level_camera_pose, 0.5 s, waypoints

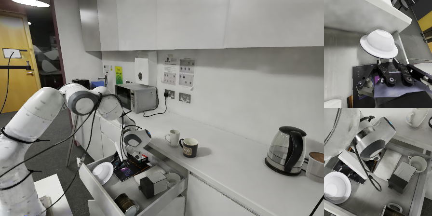R -314 707 906, -71 71 -3, -49 -47 73, 47. Camera 578, 1 30 95, 100 -2 0
R421677477429571497451453573047

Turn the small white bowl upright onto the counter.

R421677477416550520480436574062
